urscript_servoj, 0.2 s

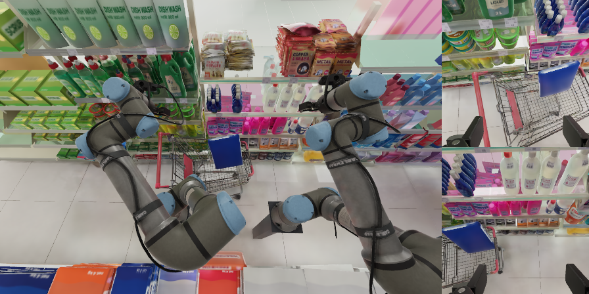R joints -72 -53 -110 -77 84 16, 373 -357 141, 51 3 -86, 1 -100 -3, 88. L joints -50 -53 -112 -85 72 42, 375 337 109, 47 -5 -88, -10 -100 1, 87. Camera -178 13 740, 51 4 -86, 2 -100 -3
servoj([-1.2609, -0.9271, -1.9263, -1.3504, 1.4645, 0.2776]) # right
rq_move(0) # right
servoj([-0.8649, -0.9299, -1.9498, -1.4898, 1.2500, 0.7389]) # left
rq_move(2) # left

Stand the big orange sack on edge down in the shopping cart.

servoj([-0.9994, -0.9419, -1.9823, -1.4638, 1.2473, 0.8292]) # left
